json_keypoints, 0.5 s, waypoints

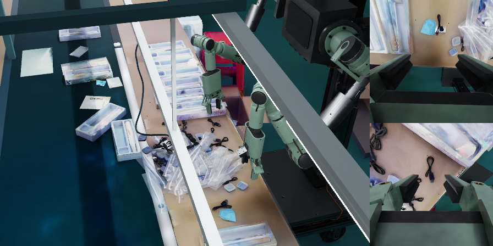R 442 -114 83, -7 13 -99, -91 -42 1, 48. L 501 446 199, 1 -1 -100, 1 -100 1, 75. Base. Head -15 54. Camera 1069 1573 1363, -22 -77 -61, -96 27 0
{"right": {"points": [450.0, -129.7, 201.8, 472.5, -100.3, 82.7, 411.0, -128.6, 83.3]}, "left": {"points": [499.5, 447.0, 319.5, 501.6, 398.0, 200.0, 500.9, 493.3, 199.0]}, "base": [0.0, 0.0, 0.000], "head": [-0.261, 0.941]}

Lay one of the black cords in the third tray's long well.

{"right": {"points": [453.9, -129.4, 135.6, 475.0, -102.6, 16.4, 417.3, -126.9, 17.2]}, "left": {"points": [499.5, 447.1, 319.5, 501.5, 398.0, 200.0, 500.9, 493.4, 198.9]}, "head": [-0.260, 0.938]}
